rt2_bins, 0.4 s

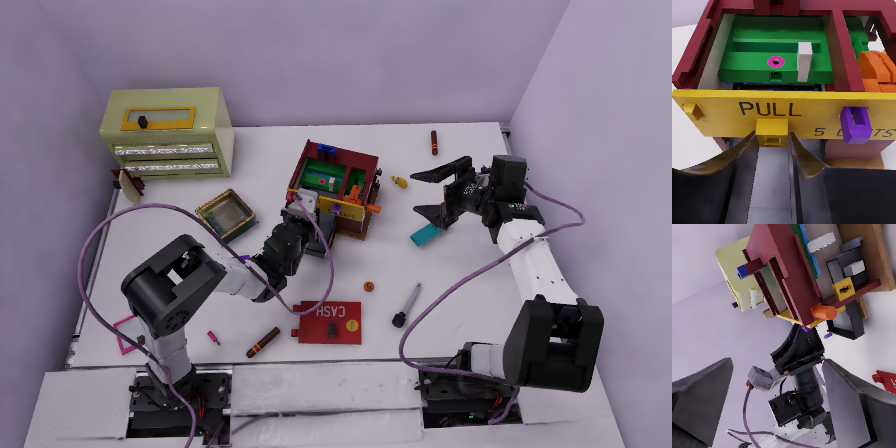R 354 -213 223, 66 57 -49, -48 -18 -86, 75. L 386 23 114, 95 -30 -11, -31 -95 0, 24. Camera -156 -6 958, 51 -3 -86, -4 -100 1

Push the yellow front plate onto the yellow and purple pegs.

0 128 128 128 128 128 128 36 128 127 129 128 128 128 128
